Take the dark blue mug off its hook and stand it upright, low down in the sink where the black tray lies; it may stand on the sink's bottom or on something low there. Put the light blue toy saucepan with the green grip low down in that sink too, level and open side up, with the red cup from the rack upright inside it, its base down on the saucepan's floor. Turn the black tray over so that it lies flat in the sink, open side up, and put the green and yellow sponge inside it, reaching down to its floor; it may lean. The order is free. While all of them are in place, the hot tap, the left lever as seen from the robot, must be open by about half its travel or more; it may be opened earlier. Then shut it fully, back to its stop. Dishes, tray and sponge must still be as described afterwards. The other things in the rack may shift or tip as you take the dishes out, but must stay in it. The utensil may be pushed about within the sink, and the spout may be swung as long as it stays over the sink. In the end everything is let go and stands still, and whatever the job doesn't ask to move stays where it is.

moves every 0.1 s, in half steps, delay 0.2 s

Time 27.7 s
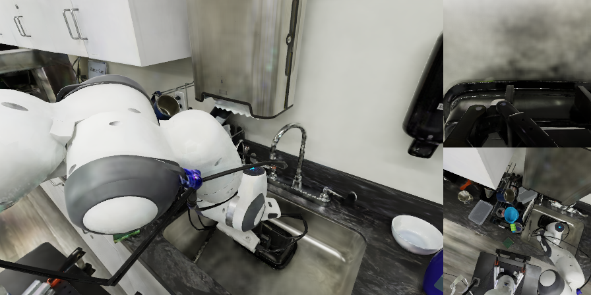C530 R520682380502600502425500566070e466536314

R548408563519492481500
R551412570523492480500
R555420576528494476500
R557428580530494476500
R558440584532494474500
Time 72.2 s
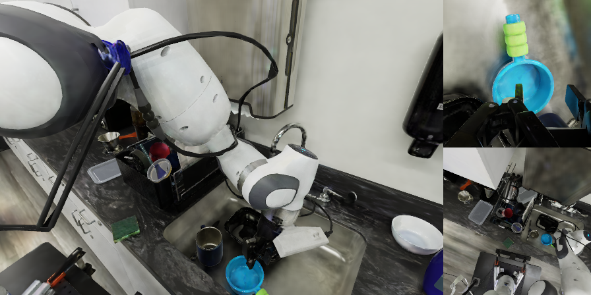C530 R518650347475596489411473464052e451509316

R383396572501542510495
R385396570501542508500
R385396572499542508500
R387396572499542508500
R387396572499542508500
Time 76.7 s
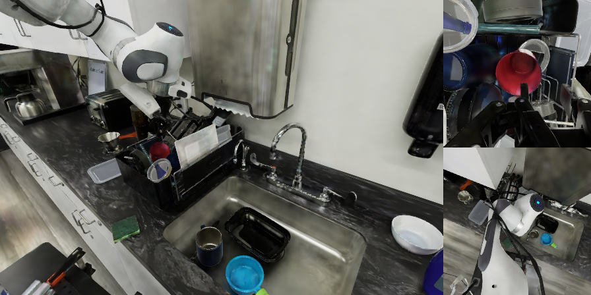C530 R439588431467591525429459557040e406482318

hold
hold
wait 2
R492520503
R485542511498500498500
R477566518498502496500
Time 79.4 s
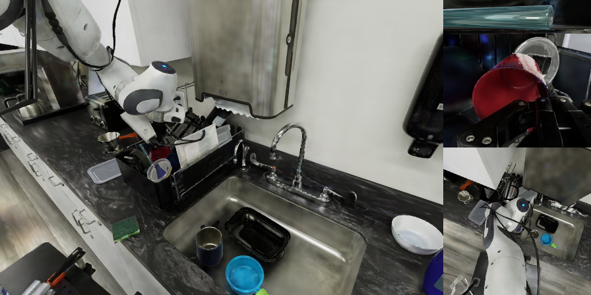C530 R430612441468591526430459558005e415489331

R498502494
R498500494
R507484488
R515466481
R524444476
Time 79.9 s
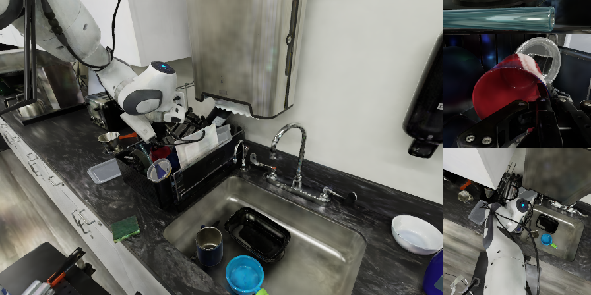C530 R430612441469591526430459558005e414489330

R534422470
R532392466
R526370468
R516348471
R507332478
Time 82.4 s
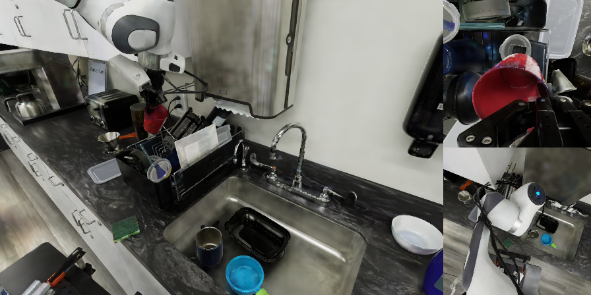C530 R436570433468591525430459558005e400480314

R521476423479520491495
R527470404473526486495
R527470398471528486495
R531482394471530484495
R539494392471530484495
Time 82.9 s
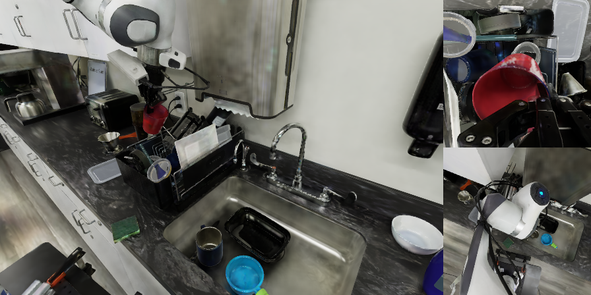C530 R439567426470593520433465565005e398479312

R545504393471530484495
R553520399473528486495
R558532408473528486495
R562540412475526486495
R547532435481520489495
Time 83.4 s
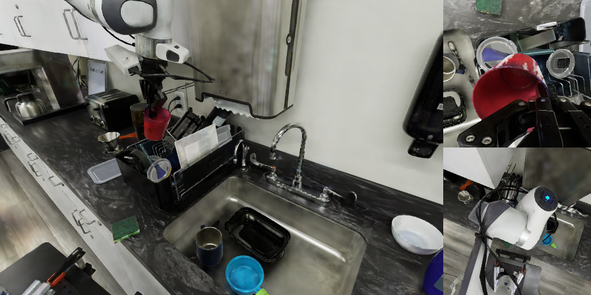C530 R447566409478597508442480579005e393478307

R548536441483518489495
R552544445483518489495
R562552442483518489495
R553546457487516491495
R559550462487516491495
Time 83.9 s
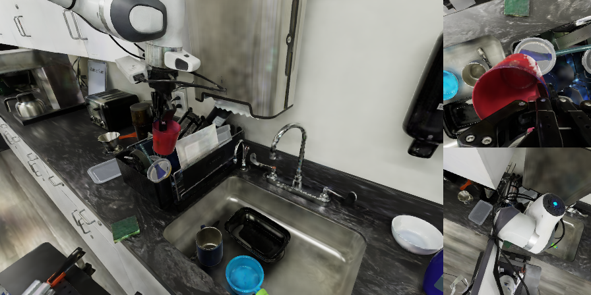C530 R456572398482598500449491585005e394478307

R565554462487516489495
R573560459485516487495
R558548470489514487495
R560550470489514487495
R564552466489514487495
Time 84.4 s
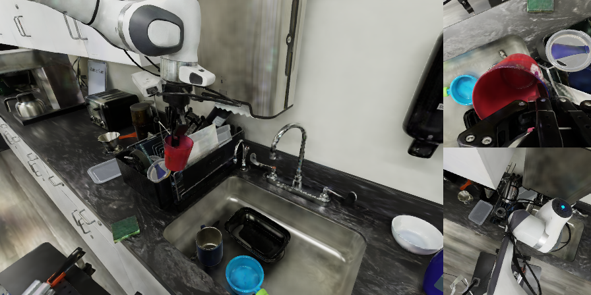C530 R465580389483598493455499589005e399479309

R573556461487516485495
R560546470489514487495
R560550472489514487495
R564552470489514487495
R574556467487514485495
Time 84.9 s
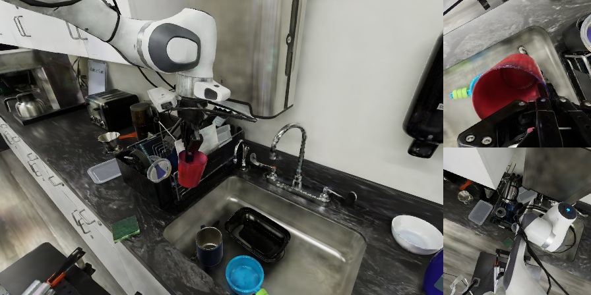C530 R475588382484598486461506592005e406480311

R562546476491512487495
R562550478491512489495
R564556478491512489495
R570564475489512487495
R559554484491510487495
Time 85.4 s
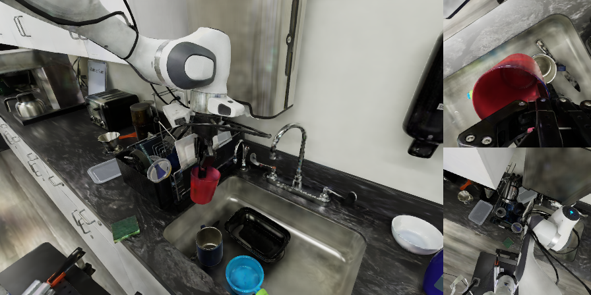C530 R484597374486597481466514593005e413482313

R557562486493510489495
R557568488493510489495
R559576484493510487495
R551562489495508490495
R545570493495506490495
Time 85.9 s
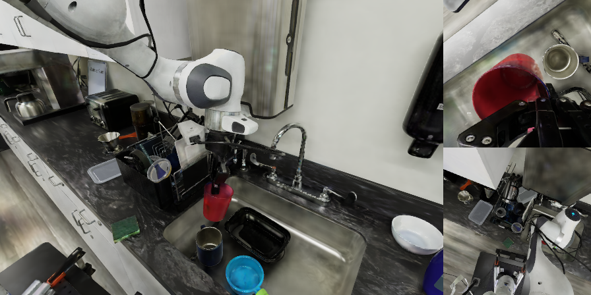C530 R493607369487596476472520594005e421486315

R544576497497504490495
R544588497497504490495
R536572500499504490495
R534578502499504490495
R534582504499502490495
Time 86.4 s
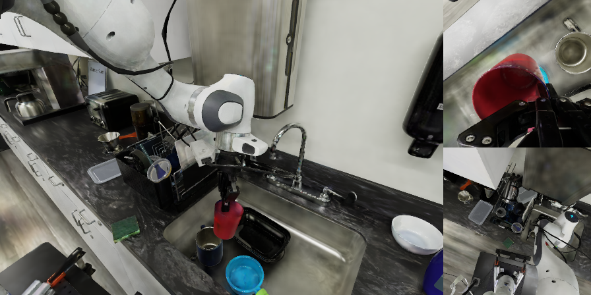C530 R499620365487596473474523594005e430491318

R534590504499502490495
R528574508499502492495
R528578508501502492495
R527584510501500490495
R530592508501500490495
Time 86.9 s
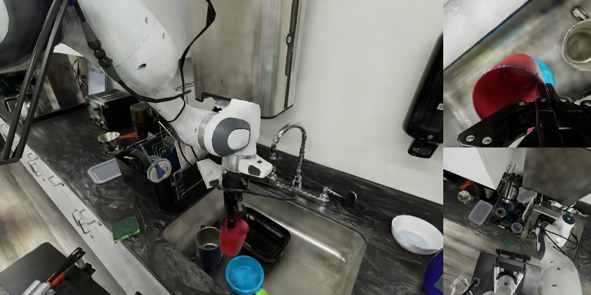C530 R502634363487595473475523594005e438497321

R526602508499500490495
R523606510499500492495
R521600513499500492495
R517594517499500492495
R515582517499500490495
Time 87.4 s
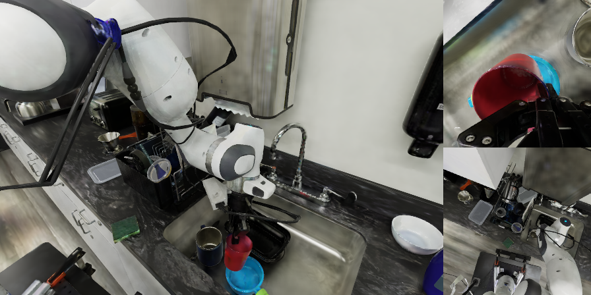C530 R505651362487595473475523594005e445506324

R513572517499500490495
R513560517499500490495
R513548515499500490495
R513538515501500490495
R511532515501500490495
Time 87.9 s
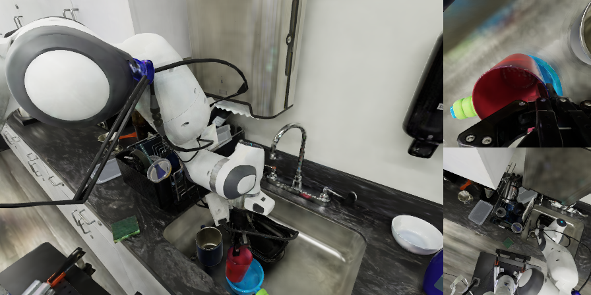C530 R506664362486595473476523594005e451514328

R507534515501500490495
R505536514501498490495
R503542512501498492495
R503546512501500492495
R503548512501500492495
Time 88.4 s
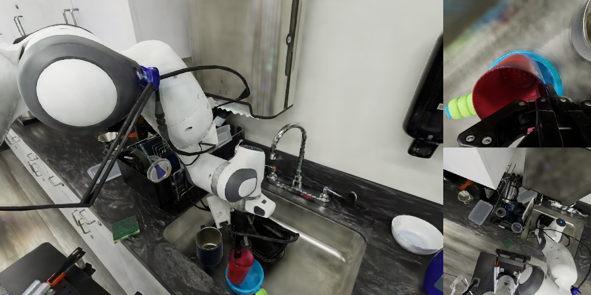C530 R507666362487595473476523594005e452517329

R503546512501500492495
R501542512501500492495
R503528512501500492495
R503514512499500490495
R503508512499500490495
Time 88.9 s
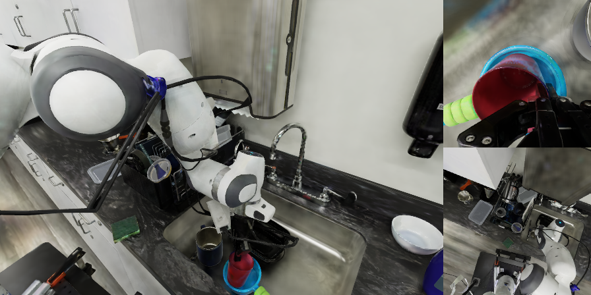C530 R507671362487595473476523594005e453519330

R501504510499500492495
R500502506
hold
hold
R498500494
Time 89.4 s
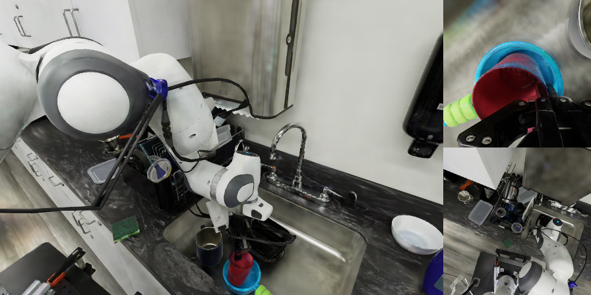C530 R507672364490596473477524594005e453520332

R496500496
R496500498
hold
hold
hold
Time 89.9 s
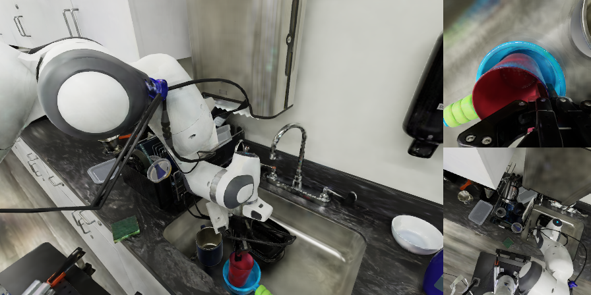C530 R507673363491596473477525594005e453520332

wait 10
R502496502506500496495
R504496502511500491495
R504496500513500485495
R502494496515500479495
R503494492516500477495
R503492490516502477495
R503496488513502479495
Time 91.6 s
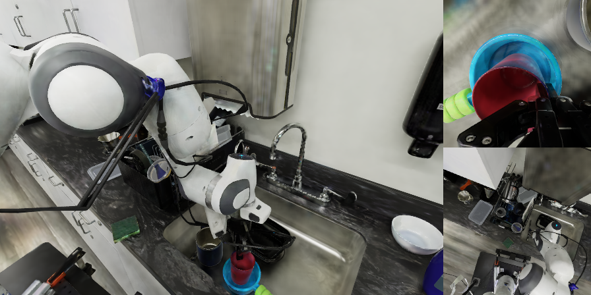C530 R509673365499598481478518596005e452518330

R503498490509502483495
R500504494503500488495
R500506496501500492495
R502508498
R502508498
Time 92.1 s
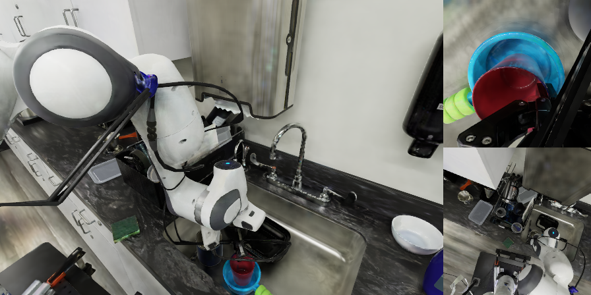C530 R509673364509599490480511597005e451516330

R504508498
R504508498
R504508498
R504508498
R504508498
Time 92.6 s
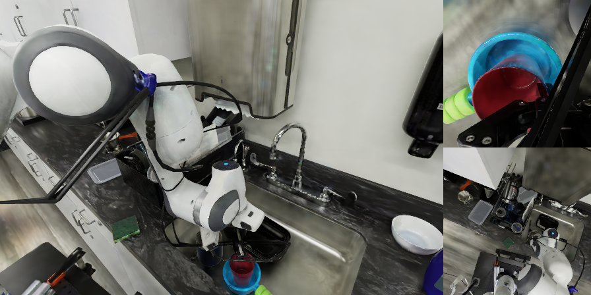C530 R509673364510599491480511597005e450516330

R504508498
R504508498
R504508496
R504508496
R504506496
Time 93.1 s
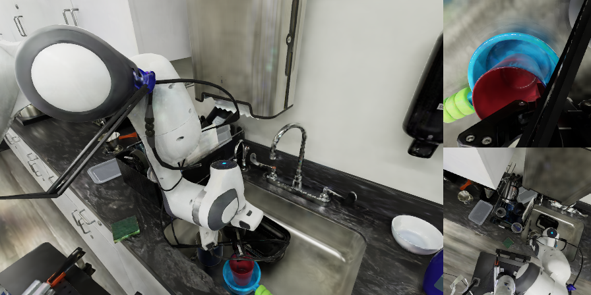C530 R509673364511599490481512597005e450516332

R504504496
R504500498
R502500498500500500530
R502500498500500500530
R502500498500500500528
R502498500500500500519
R500498502500500500509
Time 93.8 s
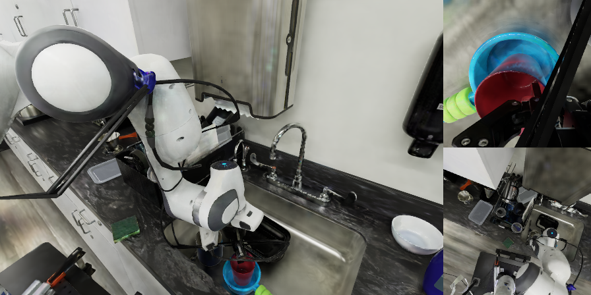C530 R509674364511599490481512597020e450516332

R500496504
R500496504
R500496502
R502496502
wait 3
R500474500
R498452502
R490412501500498502500
R478380499
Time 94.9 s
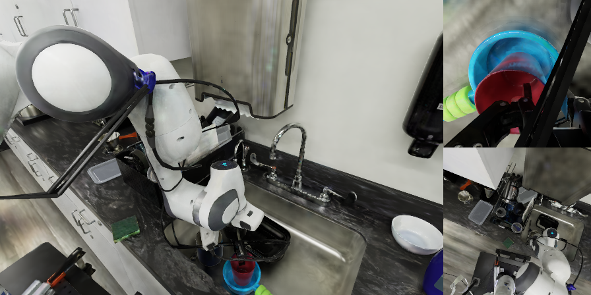C530 R510673364512599490481512597035e449515332

R438372492499484508511
R403374483501472510511
R382402472501464514521
R374426465501462514512
R384446464501464514511
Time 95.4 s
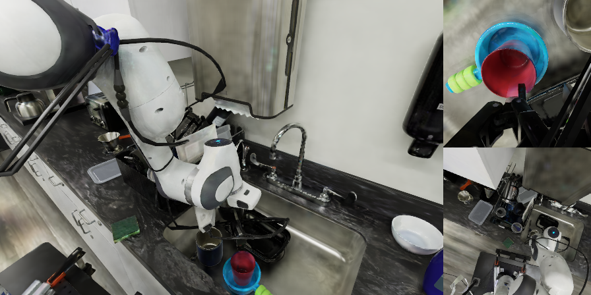C530 R506655368513599493474510596046e441503327

R388454468503464512514
R394456473505464510512
R399458477505466508510
R399458479506468506511
R399458483506468506510
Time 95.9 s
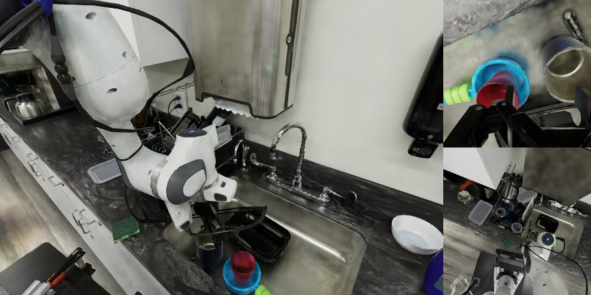C530 R487647365508600496454507588070e431492319

R399458485508470505510
R401462489506474502510
R402464489506478500506
R404466491506482500505
R404470495504488498500
